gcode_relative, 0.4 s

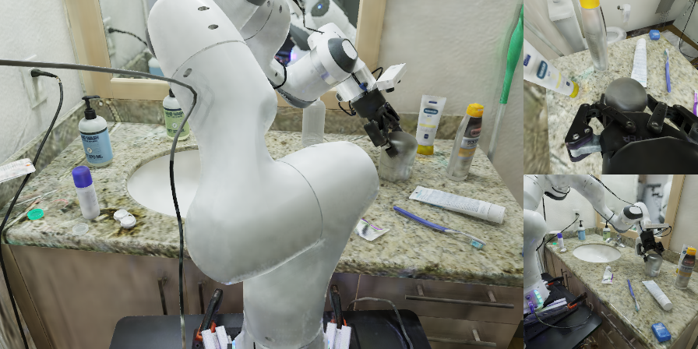R 514 -328 77, -34 -58 -74, -86 51 -1, 89. Camera -402 46 577, 85 -3 -53, -3 -100 0

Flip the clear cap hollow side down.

G91 G1 X11.1 Y17.8 Z39.5
